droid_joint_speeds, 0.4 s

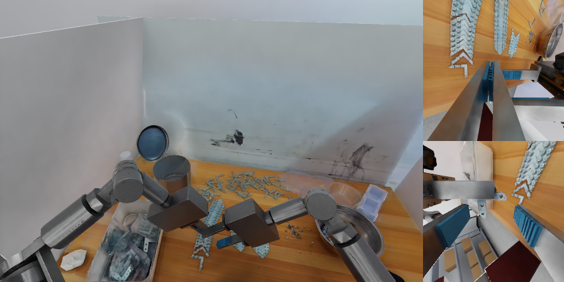R joints 131 -97 62 78 59 -83 -138, 350 -12 129, -1 82 -58, 0 -58 -82, 64. L joints -124 -94 140 -91 -44 85 -60, 379 15 121, 0 -58 -82, -1 -82 58, 1. Torso joints 111. Base. Camera 53 0 691, 81 -1 -59, 0 -100 1

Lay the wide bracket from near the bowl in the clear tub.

[0.01, 0.06, -0.05, 0.02, 0.07, 0.03, 0.03, 0.14, -0.02, 0.03, 0.02, -0.01, -0.03, -0.02, -0.01, 1.00, 0.000, 0.000, 0.000, 0.000]
